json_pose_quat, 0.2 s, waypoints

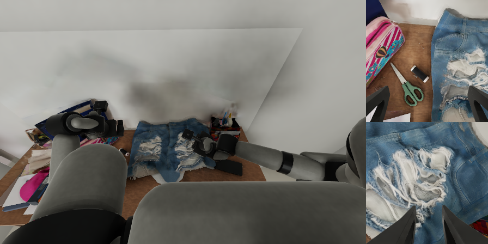R 438 1 126, 55 37 -75, 82 -43 39, 29. L 433 375 236, 58 8 -81, 13 -99 -1, 89. Base. Camera 62 60 674, 69 0 -72, 0 -100 -1
{"right": {"position": [0.438, 0.001, 0.126], "rotation": [0.006, 0.768, 0.535, 0.352], "gripper": 0.029}, "left": {"position": [0.433, 0.375, 0.236], "rotation": [0.023, -0.949, -0.059, -0.308], "gripper": 0.089}, "base": [0.000, 0.000, 0.000]}

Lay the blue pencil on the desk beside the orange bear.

{"right": {"position": [0.456, -0.012, 0.131], "rotation": [-0.006, 0.782, 0.483, 0.393], "gripper": 0.024}, "left": {"rotation": [0.024, -0.949, -0.059, -0.309]}}
